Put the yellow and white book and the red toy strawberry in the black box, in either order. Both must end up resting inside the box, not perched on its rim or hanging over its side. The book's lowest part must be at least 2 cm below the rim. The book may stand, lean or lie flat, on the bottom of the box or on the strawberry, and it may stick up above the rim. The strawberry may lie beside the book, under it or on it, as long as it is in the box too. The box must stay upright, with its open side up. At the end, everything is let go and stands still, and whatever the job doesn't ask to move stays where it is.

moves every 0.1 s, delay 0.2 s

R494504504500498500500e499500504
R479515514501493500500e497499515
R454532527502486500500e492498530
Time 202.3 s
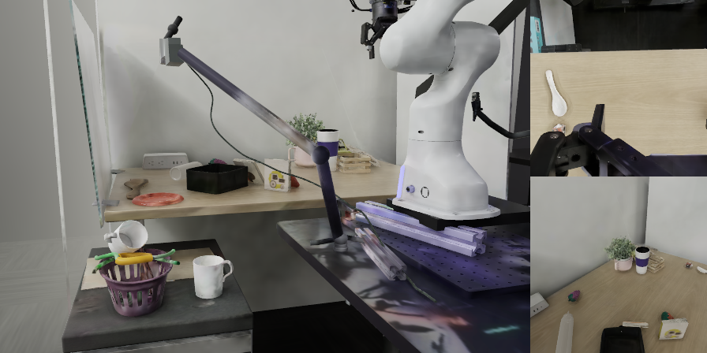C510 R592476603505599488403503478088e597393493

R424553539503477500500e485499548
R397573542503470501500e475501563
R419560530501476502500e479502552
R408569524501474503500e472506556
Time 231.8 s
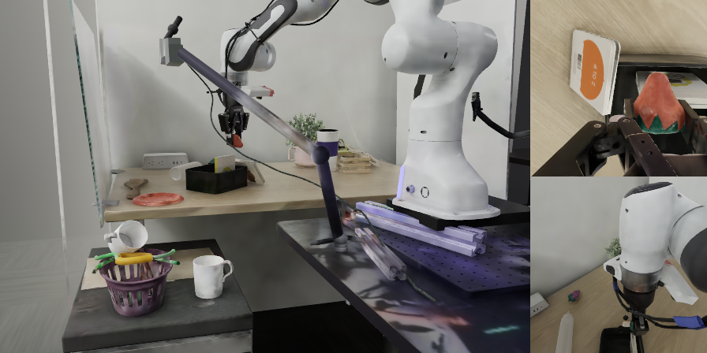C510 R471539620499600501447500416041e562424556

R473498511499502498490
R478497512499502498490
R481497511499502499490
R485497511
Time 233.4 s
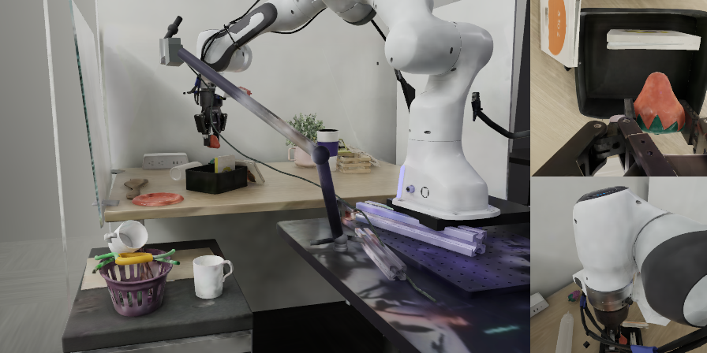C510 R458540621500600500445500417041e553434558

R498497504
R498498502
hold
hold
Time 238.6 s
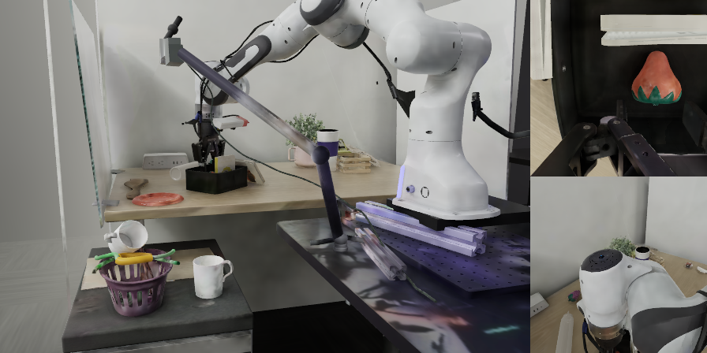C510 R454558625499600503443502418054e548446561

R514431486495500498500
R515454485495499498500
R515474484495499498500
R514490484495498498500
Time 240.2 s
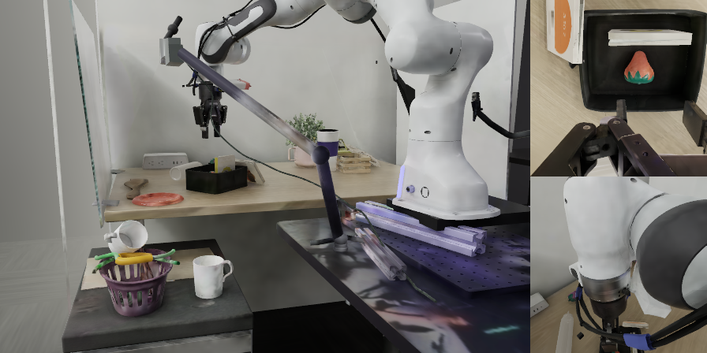C510 R457534621501600500443500418054e553433557

R498502503
R498502503
R498502503
R498502502
R497501502
R497501502
R497501502
R497501502
R497501502
R498501502
R498500501
hold
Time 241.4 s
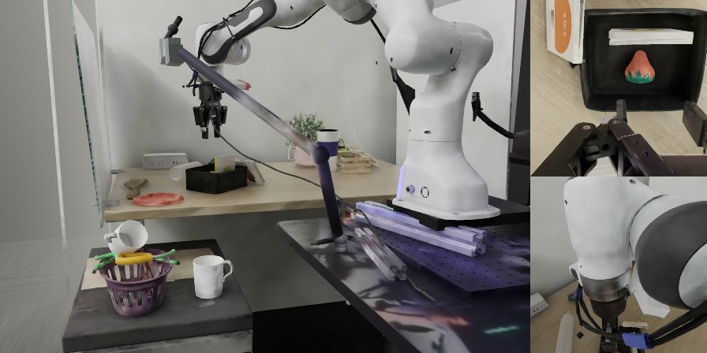C510 R457535622501600499443500418054e553433557

hold
hold
hold
hold
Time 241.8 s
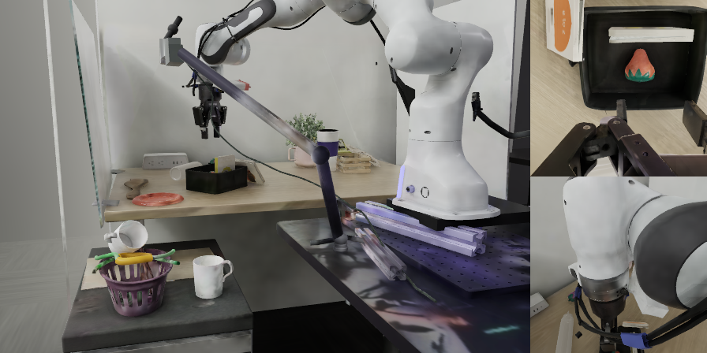C510 R457535622500600499443500418054e552434557

done
